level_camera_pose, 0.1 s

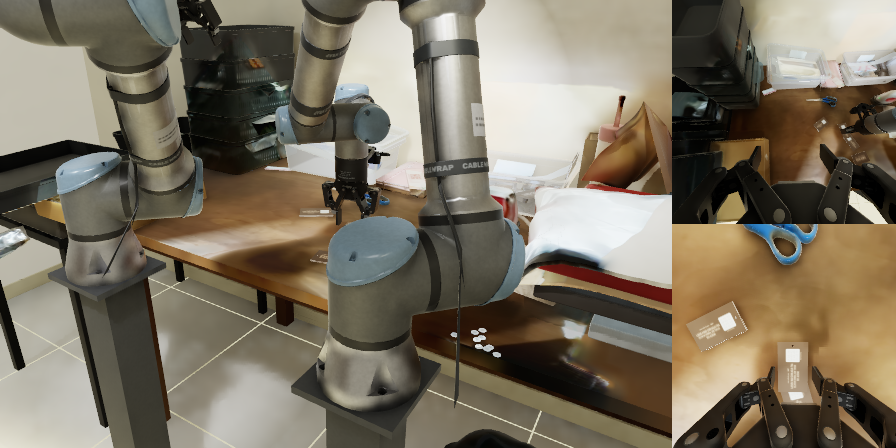R 35 499 1159, 0 100 0, 92 0 -40, 60. L -307 101 1295, 27 88 38, 83 0 -56, 88. Camera 520, 0 40 92, 100 0 0
R509625540500600500592500460060 L423525574527588538583500444088

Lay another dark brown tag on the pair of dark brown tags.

R509626540500600500592500460060
